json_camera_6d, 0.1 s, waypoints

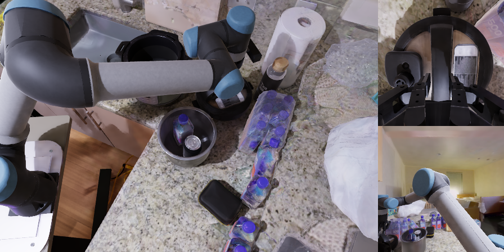R 140 -167 901, 0 41 91, 38 84 -38, 28. Camera 878, 0 -45 -89
{"arm": {"position": [0.140, -0.167, 0.901], "rotation": [0.923, -0.352, 0.152, 0.384, 0.843, -0.377], "gripper": 0.028}}

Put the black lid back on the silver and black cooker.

{"arm": {"position": [0.143, -0.225, 0.792], "rotation": [0.925, -0.352, 0.145, 0.381, 0.848, -0.369], "gripper": 0.000}}
